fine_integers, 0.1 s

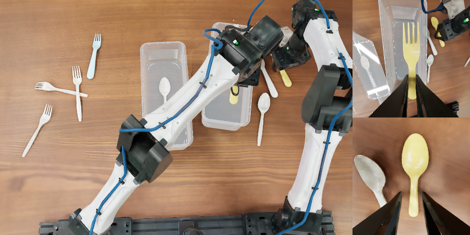R 475 -321 16, -1 0 -100, 27 -96 0, 38. L 372 -132 175, 27 -19 -94, -21 -97 14, 13. Camera 39 55 899, 30 -4 -95, -4 -100 3
47477,-32085,1573,-31126,-4246,202,3822,37210,-13215,17511,29297,-2747,4389,1304

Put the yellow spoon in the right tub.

47323,-32198,650,-31039,-4244,213,3129,37463,-12548,9199,30587,-2488,3392,0
